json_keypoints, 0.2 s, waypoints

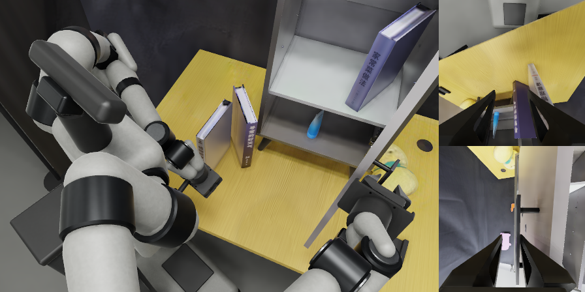R 308 -396 523, 94 6 -35, -7 100 0, 32. L 191 -36 221, 28 2 -96, -2 100 1, 59. Camera -106 -365 1064, 41 38 -83, 69 -73 1
{"right": {"points": [196.0, -403.8, 564.8, 310.0, -422.5, 522.9, 306.5, -370.4, 522.9]}, "left": {"points": [157.6, -38.0, 336.4, 190.6, 3.4, 221.7, 192.0, -75.4, 220.8]}}

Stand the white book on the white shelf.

{"right": {"points": [196.1, -403.8, 564.8, 309.9, -422.1, 522.9, 306.5, -370.7, 522.8]}, "left": {"points": [161.3, -11.9, 297.4, 203.4, 37.7, 188.9, 213.3, -41.2, 185.9]}}
